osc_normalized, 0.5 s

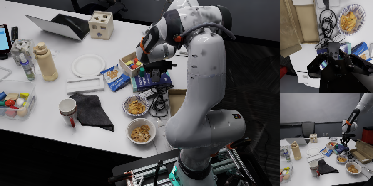R 570 -52 147, 2 -3 -100, 32 95 -2, 46. Camera -365 333 1159, 62 -20 -76, -29 -96 1

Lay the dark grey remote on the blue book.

[0.224, -0.248, -0.109, -0.002, -0.010, 0.130, 0.86]
